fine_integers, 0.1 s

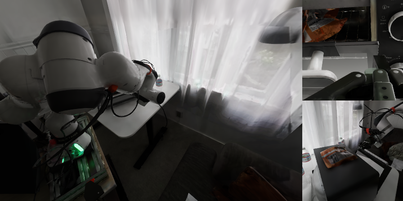R 481 141 157, 1 95 -32, 99 -5 -11, 0. Camera 154 -578 657, 42 66 -62, 81 -58 -7
48095,14137,15740,-15178,-13312,-9736,0

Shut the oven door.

47449,17848,17509,-15043,-12654,-9471,0
